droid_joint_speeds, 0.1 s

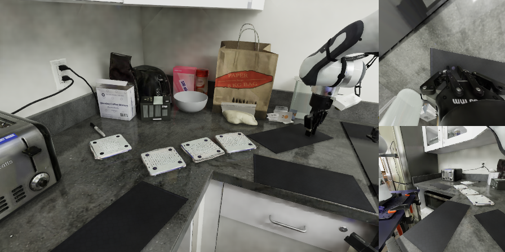R joints -36 57 6 -74 -6 131 -46, 636 -385 18, 0 0 -100, -28 96 0, 29. Camera 42 357 447, 84 -30 -46, -33 -95 3

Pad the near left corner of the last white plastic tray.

[0.01, 0.12, -0.01, 0.07, -0.01, 0.05, 0.01, 0.68]
